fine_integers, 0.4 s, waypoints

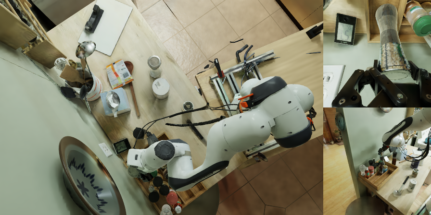R 633 42 178, 47 13 -87, -21 98 3, 64. Camera 456 -68 1343, -4 -9 -100, -92 40 0
63272,4184,17770,-2720,26209,1184,6401

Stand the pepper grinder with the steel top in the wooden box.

64205,3728,18696,-2765,25345,935,2421
